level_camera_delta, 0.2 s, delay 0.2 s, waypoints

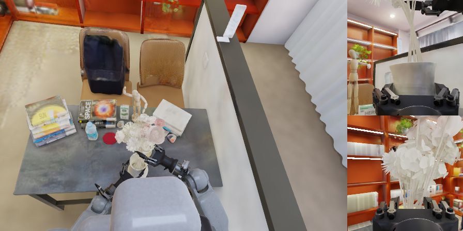R 6 958 400, -89 0 45, 45 0 89, 51. L 16 1172 397, 61 -26 75, 78 2 -63, 85. Camera 1342, 15 84 52, 99 -17 0

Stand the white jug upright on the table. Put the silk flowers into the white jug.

R498510498500500500459 L500500500500500500459
